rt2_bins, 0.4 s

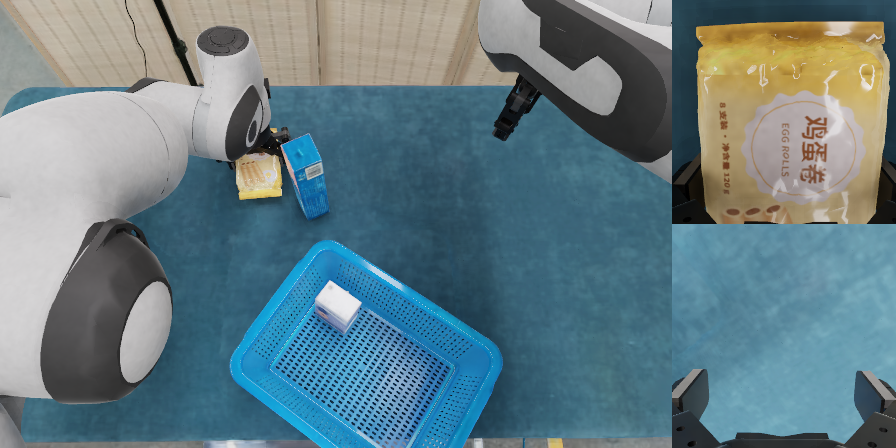R 603 -286 276, 0 0 -100, 81 -59 0, 85. L 668 128 23, 0 1 -100, 13 -99 -1, 85. Camera 199 -22 824, 39 -1 -92, -1 -100 0

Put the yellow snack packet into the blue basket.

0 128 128 128 128 128 128 1 128 128 130 127 128 127 90
